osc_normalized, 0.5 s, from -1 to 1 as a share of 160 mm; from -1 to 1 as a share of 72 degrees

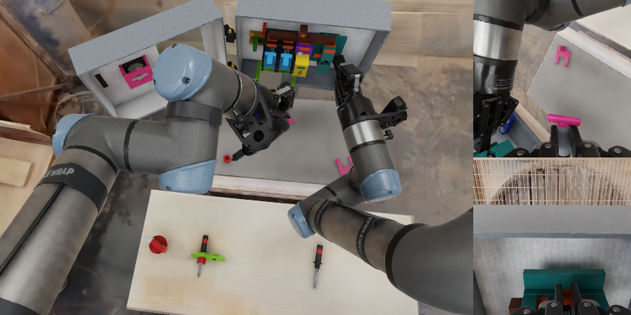R 733 -111 1120, 97 22 1, 2 -1 -100, 11. L 572 23 1151, 24 -51 -83, -40 72 -56, 15. Camera 247 80 1769, 35 5 -94, 5 -100 -3

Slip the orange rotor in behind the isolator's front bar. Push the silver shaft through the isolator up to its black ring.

[0.000, 0.000, 0.000, 0.000, 0.000, 0.000, 1.00, 0.294, -0.333, -0.077, 0.208, -0.120, -0.261, 1.00]
